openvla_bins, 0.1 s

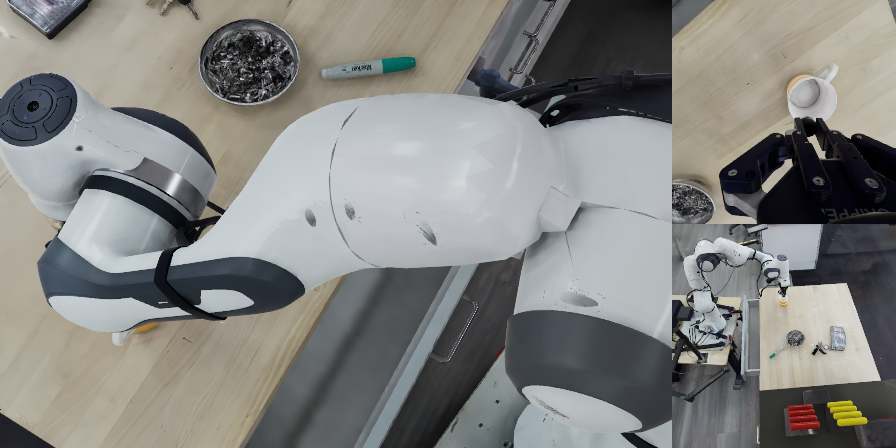R -248 40 972, -3 39 92, -90 38 -19, 20. Camera 1057, 0 -37 -93

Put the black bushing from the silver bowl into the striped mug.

127 130 127 127 128 127 1
